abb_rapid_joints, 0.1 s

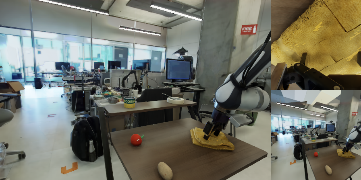R joints -12 56 3 -98 7 167 -24, 683 -106 10, 23 4 -97, -10 99 2, 89. Camera 263 526 361, 90 -40 -17, -40 -92 4
MoveAbsJ [-12.5,55.6,3.2,-98.5,7.1,167.3,-23.6], vmax, fine, tool0;
g_MoveTo 89.2;

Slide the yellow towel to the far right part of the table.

MoveAbsJ [-8.0,61.7,0.0,-86.5,6.6,160.6,-19.4], vmax, fine, tool0;
